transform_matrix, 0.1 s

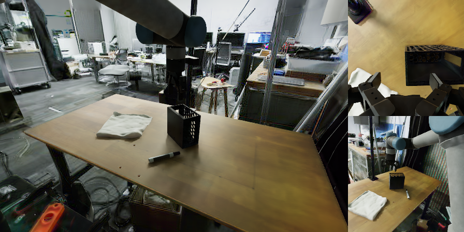R 667 -56 176, 0 0 -100, -59 -81 0, 85. Camera 52 -377 425, 79 42 -44, 47 -88 1
matrix: 0.808 -0.589 0.003 0.667 -0.589 -0.808 0.000 -0.056 0.002 -0.001 -1.000 0.176; gripper: 0.085

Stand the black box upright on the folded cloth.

matrix: 0.809 -0.588 0.000 0.667 -0.588 -0.809 0.000 -0.056 0.000 0.000 -1.000 0.176; gripper: 0.081
